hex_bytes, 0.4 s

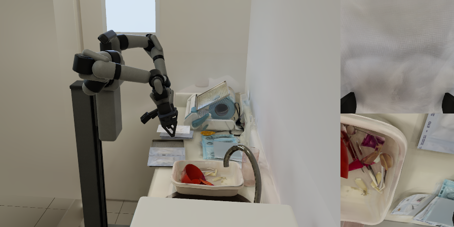R 2 606 1448, 26 97 5, -16 -1 99, 89. L 20 750 1848, 25 97 -4, 11 1 99, 65. Camera 829, 0 34 94, 100 0 0

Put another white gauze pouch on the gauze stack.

8008008008008008000347B396387E8147FE85C542
